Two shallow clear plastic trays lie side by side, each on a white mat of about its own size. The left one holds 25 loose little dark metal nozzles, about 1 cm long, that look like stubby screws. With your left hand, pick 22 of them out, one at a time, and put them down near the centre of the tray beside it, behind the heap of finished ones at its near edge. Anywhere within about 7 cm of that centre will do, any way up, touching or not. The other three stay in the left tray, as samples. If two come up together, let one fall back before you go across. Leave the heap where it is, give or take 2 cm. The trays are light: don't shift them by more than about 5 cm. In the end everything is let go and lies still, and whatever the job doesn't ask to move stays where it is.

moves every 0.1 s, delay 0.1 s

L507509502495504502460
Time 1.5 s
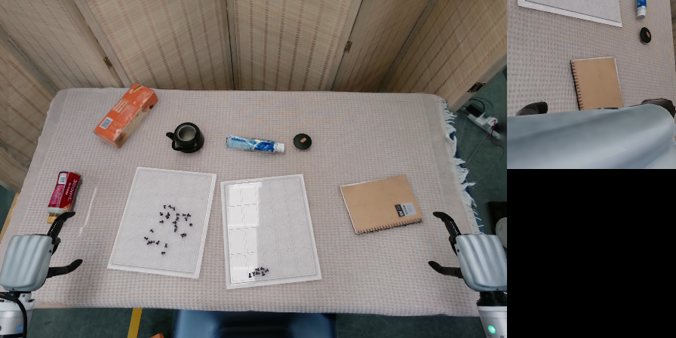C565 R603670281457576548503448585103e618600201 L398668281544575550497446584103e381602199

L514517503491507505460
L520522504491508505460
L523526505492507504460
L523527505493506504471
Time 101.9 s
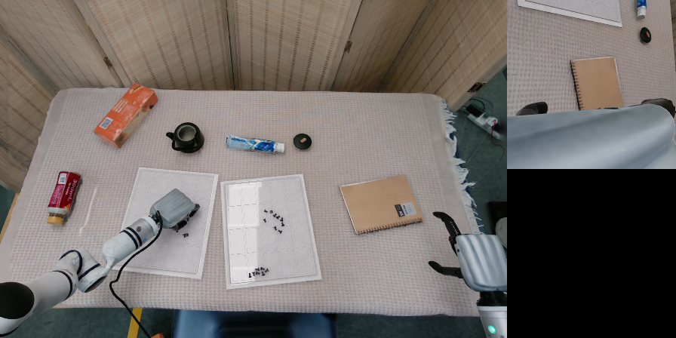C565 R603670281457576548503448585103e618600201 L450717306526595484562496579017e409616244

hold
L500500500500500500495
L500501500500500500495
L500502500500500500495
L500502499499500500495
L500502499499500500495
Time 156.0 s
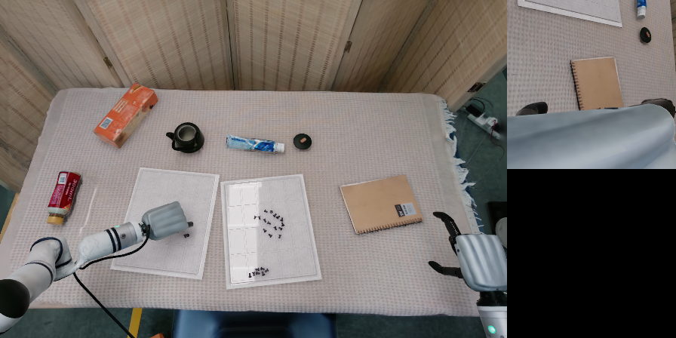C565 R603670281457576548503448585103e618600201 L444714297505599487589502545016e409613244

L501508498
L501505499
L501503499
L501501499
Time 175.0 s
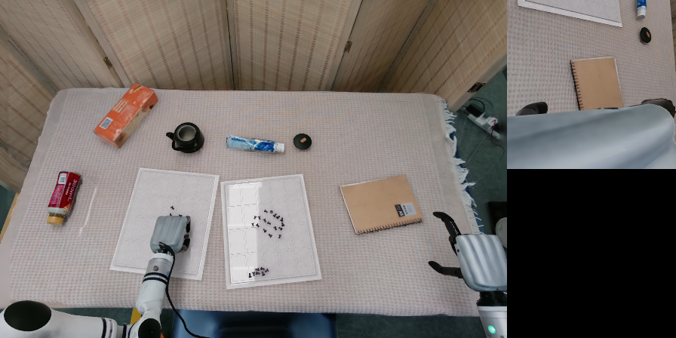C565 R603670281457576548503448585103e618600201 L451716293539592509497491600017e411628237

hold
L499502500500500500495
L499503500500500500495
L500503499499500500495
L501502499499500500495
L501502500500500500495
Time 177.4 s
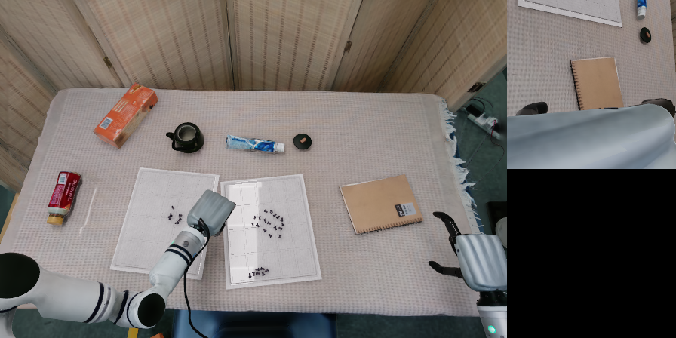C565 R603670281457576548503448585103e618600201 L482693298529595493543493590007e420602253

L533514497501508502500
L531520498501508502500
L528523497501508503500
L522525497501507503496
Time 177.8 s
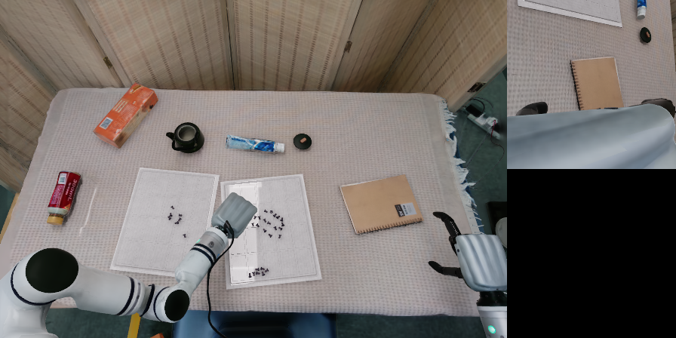C565 R603670281457576548503448585103e618600201 L495699297525596491553494585005e430607255

L515526497501506503500
L511523498500505503500
L510518498500505502500
L508514499500504501500
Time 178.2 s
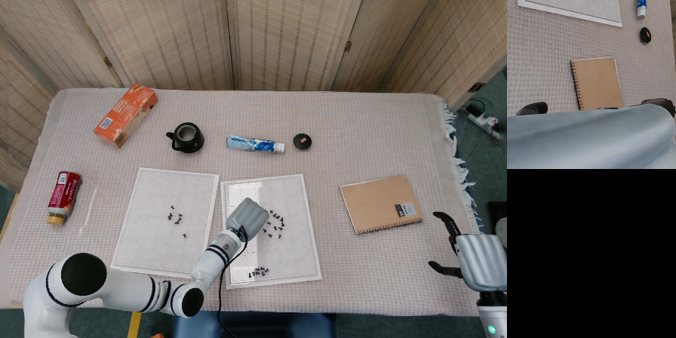C565 R603670281457576548503448585103e618600201 L500708297520598491560496580003e436613255

L505512498500504501509
L502511499501504502500
L501510499501503502500
L501509499500503501500
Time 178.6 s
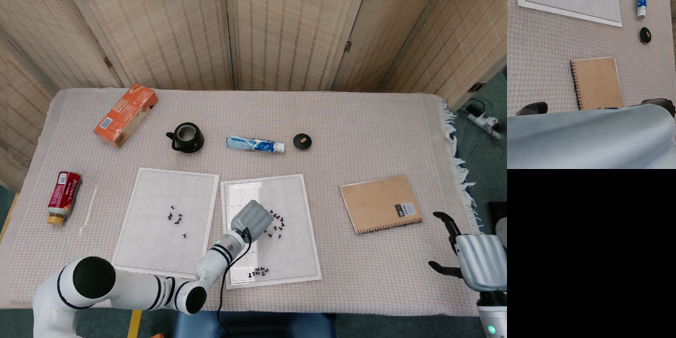C565 R603670281457576548503448585103e618600201 L502712297517598491565496576003e438616254

L501508499500503501500
L500509499500503502500
L501508498
L501504499
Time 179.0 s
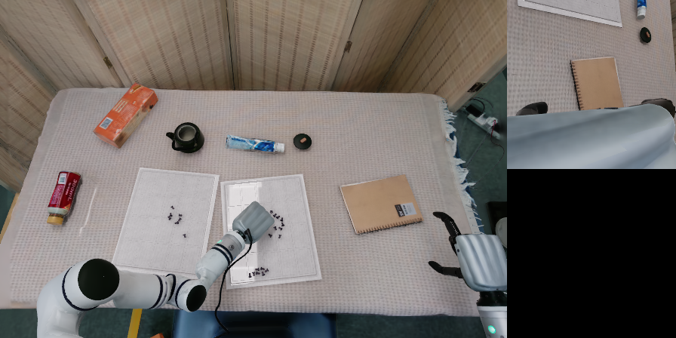C565 R603670281457576548503448585103e618600201 L503715297515598490568497573003e438618254

L500502499
L500502498
L500502498
L500502498
L500502498
L500502499
L500502499
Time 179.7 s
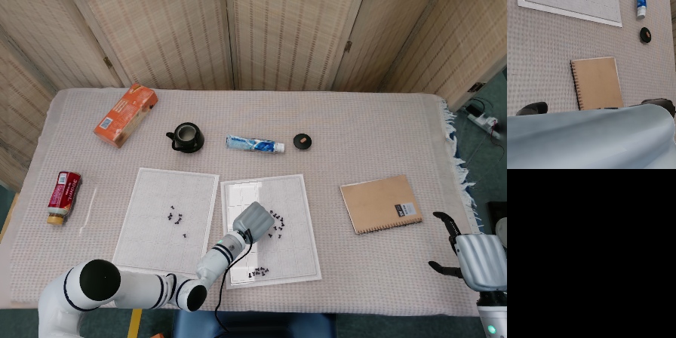C565 R603670281457576548503448585103e618600201 L503716297515598490568497573003e438618253

L500501498
L500501498
L500501498
L500501498
hold
L500495499499500499524
L500488499499498498524
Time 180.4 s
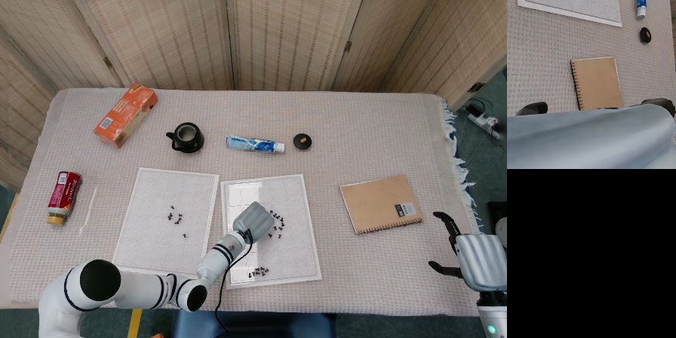C565 R603670281457576548503448585103e618600201 L503716297515598490568497573006e438618254

L489474502500497498511
L478463506501497498500
L462461508501496498500
L451463507501496498500
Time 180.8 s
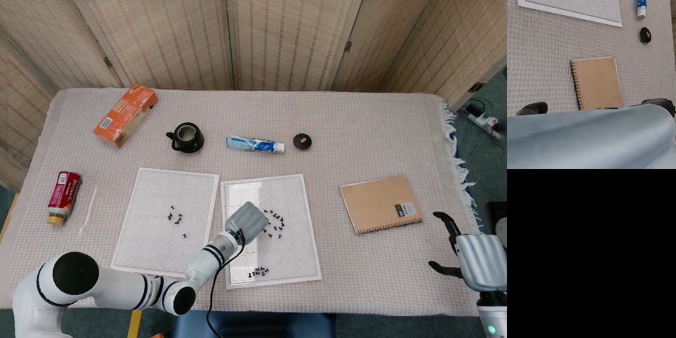C565 R603670281457576548503448585103e618600201 L497707294518598487566498575016e431610255

L449466506501496498500
L453468505501496498500
L458482504501497499500
L460495505501497499500
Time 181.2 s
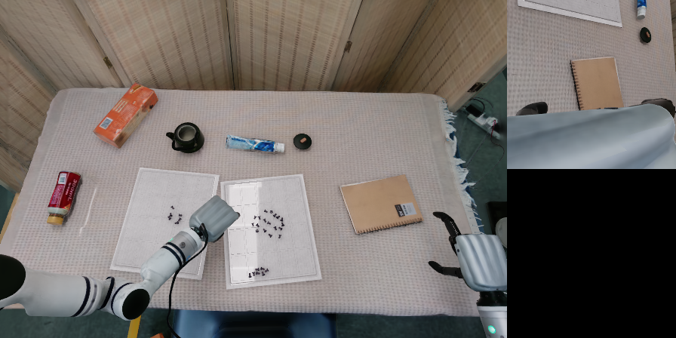C565 R603670281457576548503448585103e618600201 L479696294522597486562497578016e415598251

L461501503
L462505504501497500500
L464510504501497500500
L465513503501498499500
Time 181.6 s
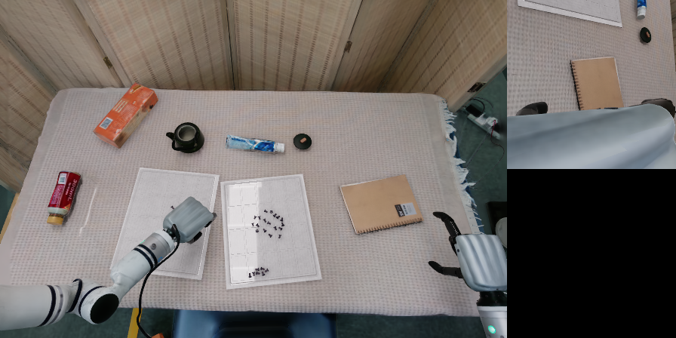C565 R603670281457576548503448585103e618600201 L464698293524596486559497580016e405598245

L469519504501498499500
L475523503
L483521501501499500500
L486515502
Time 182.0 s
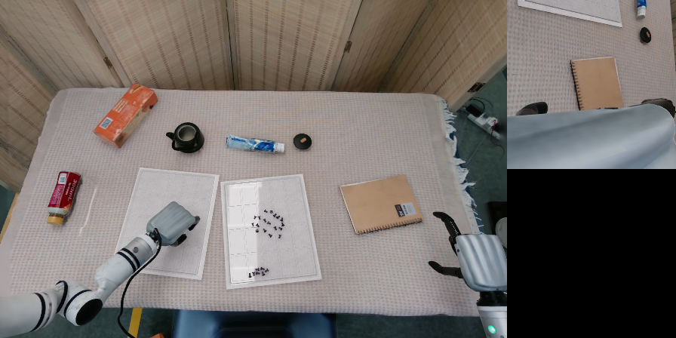C565 R603670281457576548503448585103e618600201 L453706293526596486557497582016e401604240

L493506503
L497506504501499499500
L499508504
L498509503501499499500
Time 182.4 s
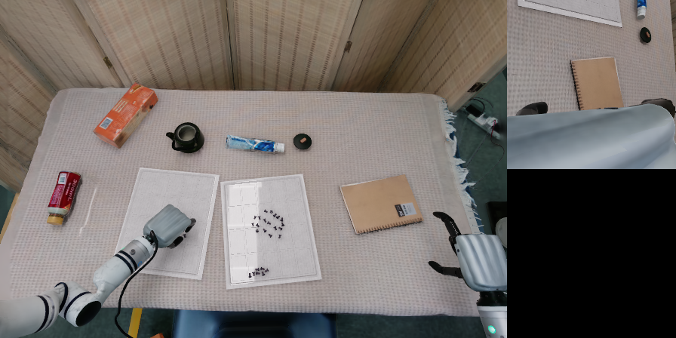C565 R603670281457576548503448585103e618600201 L450711292527595486556497583016e401608239

L499506503
L499504504501499499500
L499502504
L500502503
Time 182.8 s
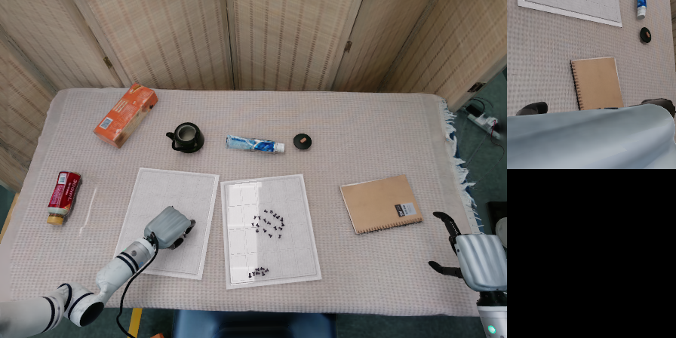C565 R603670281457576548503448585103e618600201 L449715292528595485555497584016e401612238

L500503503
L500505503
L500502504
L501498503
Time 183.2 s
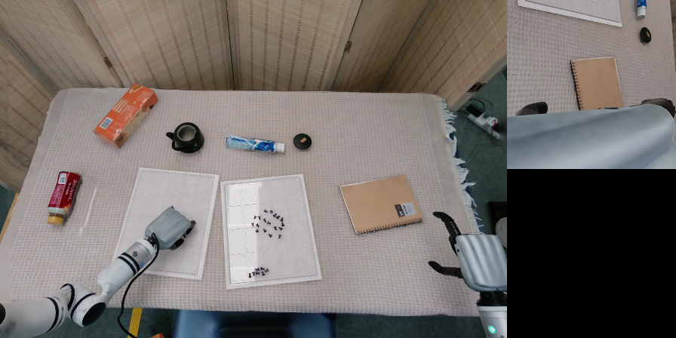C565 R603670281457576548503448585103e618600201 L449717293528595486554497584016e402614238

L500498502
L500498502
L500498502
L500498503
L500498502
L500498502
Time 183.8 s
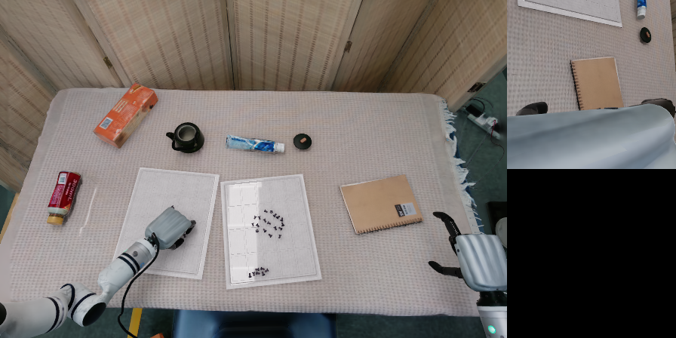C565 R603670281457576548503448585103e618600201 L449717293528595486554496584016e402614238

L501499501
L500499501
hold
L500500501500500500495
L500501501500500500495
L500502501500500500495
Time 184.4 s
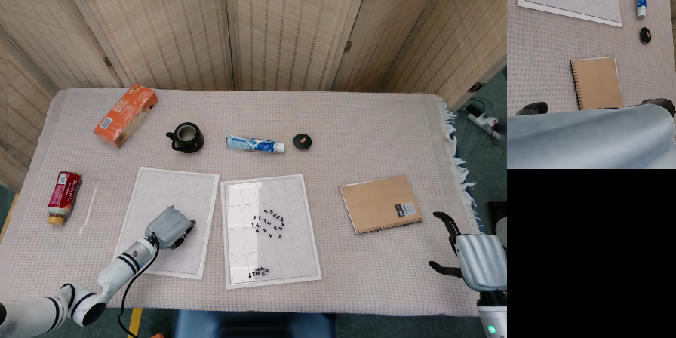C565 R603670281457576548503448585103e618600201 L449717293528595486554496584017e402614238

L501502500500500500495
L501502499500500500495
L501501499500500500495
L500494500500508500495
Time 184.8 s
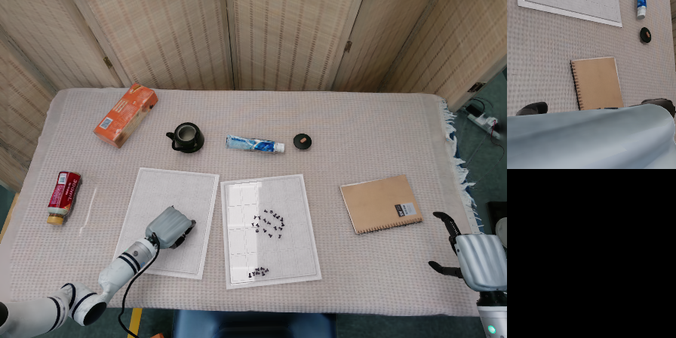C565 R603670281457576548503448585103e618600201 L449717293528595486555496584010e402614238

L500487500500516500495
L504472505502519502495
L513461505503520501495
L510473505502512500509
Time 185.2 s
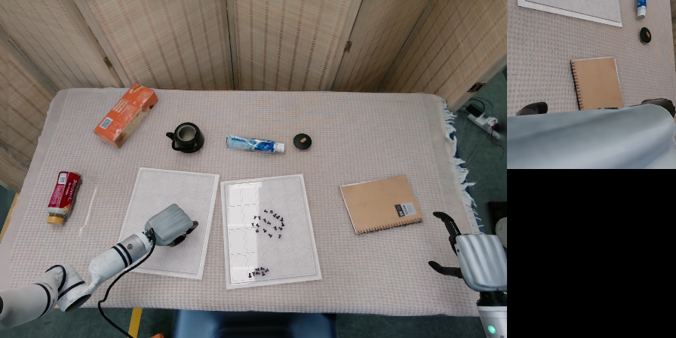C565 R603670281457576548503448585103e618600201 L452709293526594480571495570009e404608242

L500493503501503502500
L497502499
hold
hold
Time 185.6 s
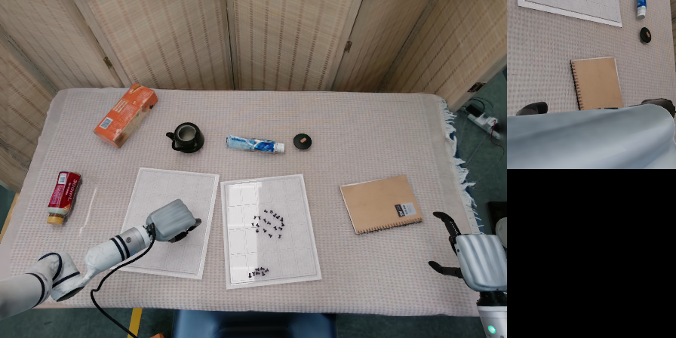C565 R603670281457576548503448585103e618600201 L454705293524595479575495565009e405603244

hold
L519487507501499501500
L539474513502498502500
L553465515
L550467513500498501500
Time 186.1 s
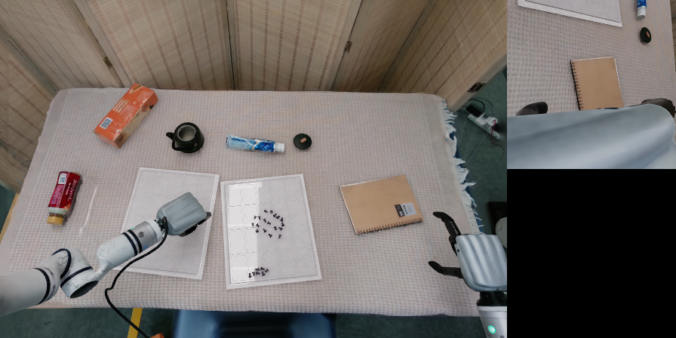C565 R603670281457576548503448585103e618600201 L463699297522596482574495567009e407598246

L543482512501498502500
L540495509500498500500
L531503505
L532507505500499500500
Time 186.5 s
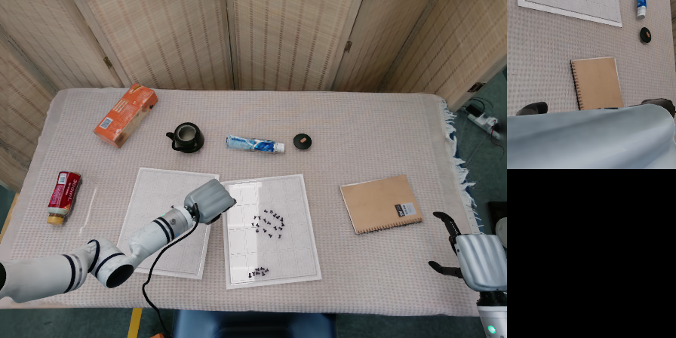C565 R603670281457576548503448585103e618600201 L479692303520597485573496569009e416594251

L532511508501499502500
L531510505
L528514506501499500500
L527520507501498501500
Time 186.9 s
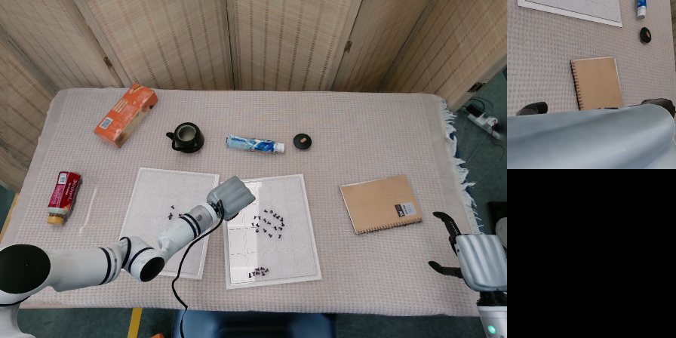C565 R603670281457576548503448585103e618600201 L491696307518597486571496570009e426598255

L526519503
L520520502500499501500
L516522503501499502500
L514521501
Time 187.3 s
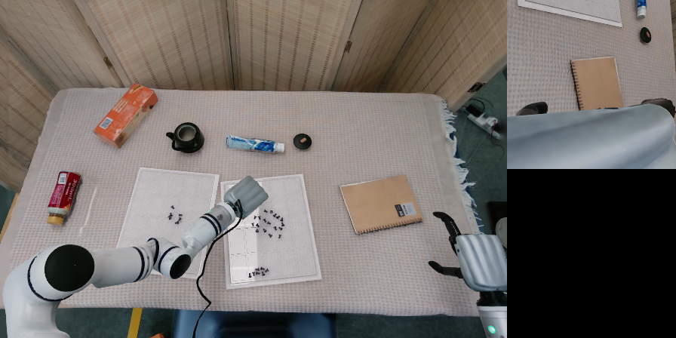C565 R603670281457576548503448585103e618600201 L500703310517598488570497572009e435605257

L511517500500500501500
L507512500
L505510499500499500500
L503510499
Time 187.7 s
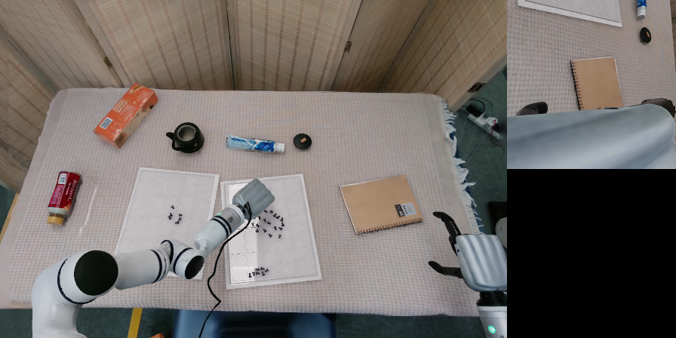C565 R603670281457576548503448585103e618600201 L503709311516598489569497572009e441611256

L502510498501499501500
L501509499
L502508499
L502508499
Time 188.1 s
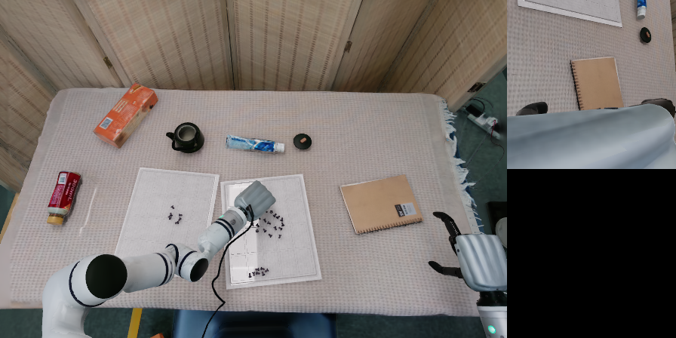C565 R603670281457576548503448585103e618600201 L504712311515598490569497573009e442614255

L501509498
L501506498
L500503498
L500501499
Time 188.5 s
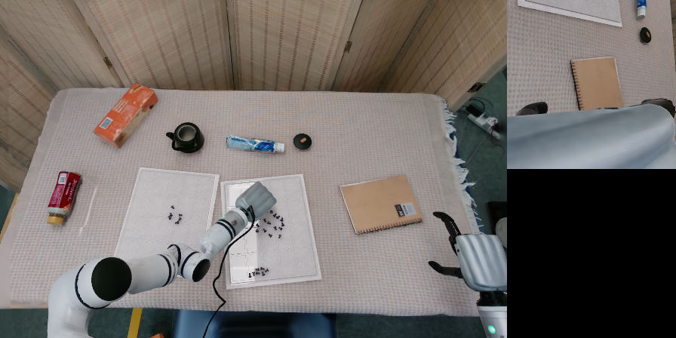C565 R603670281457576548503448585103e618600201 L504714311515598490569497573009e443616254

hold
L500501499
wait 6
L500494500500501501519
L500487500500502501519
L489474502501502501509
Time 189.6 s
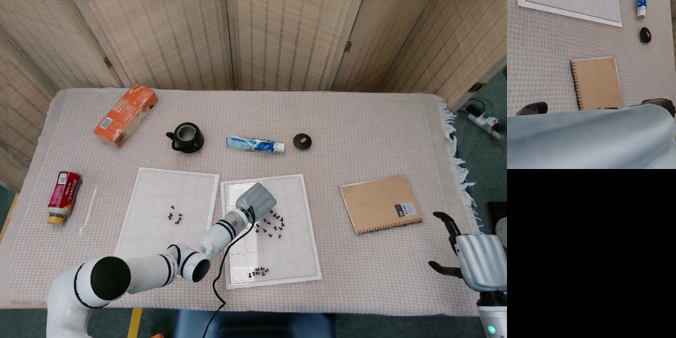C565 R603670281457576548503448585103e618600201 L504713310514598489569498572013e442614255

L477467502501502501500
L462464504501502501500
L451465503501502501500
L447468503501502501500
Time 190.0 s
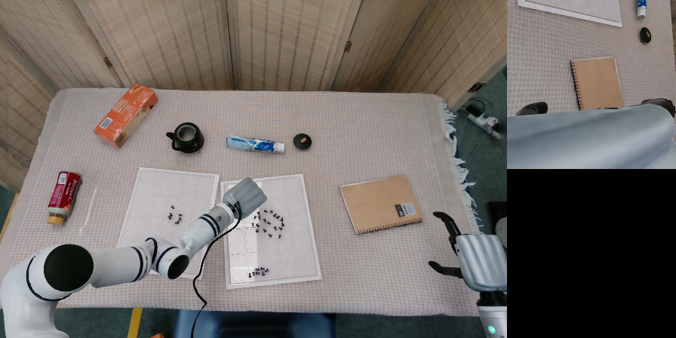C565 R603670281457576548503448585103e618600201 L494701309513598489572498569017e432602256

L449470503501502501500
L454482503501502502500
L459493503
L466500501501501502500
